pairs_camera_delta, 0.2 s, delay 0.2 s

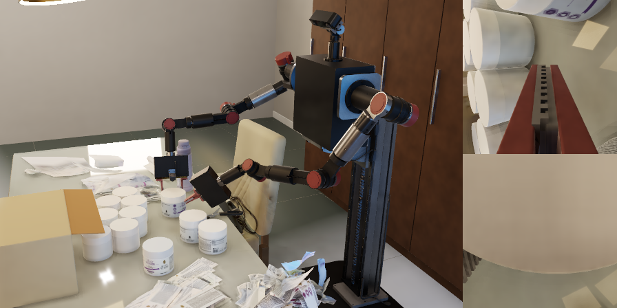R -247 166 2104, 5 100 -4, -98 4 -22, 70. L -168 179 1951, -79 47 40, 59 75 29, 0. Camera 941, 0 -94 -34

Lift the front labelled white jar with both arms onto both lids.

R: position x=+19 y=+16 z=-30 rotation rx=-2.7 ry=+0.6 rz=-0.8 | L: position x=-1 y=+50 z=+18 rotation rx=-0.1 ry=+0.3 rz=+0.8
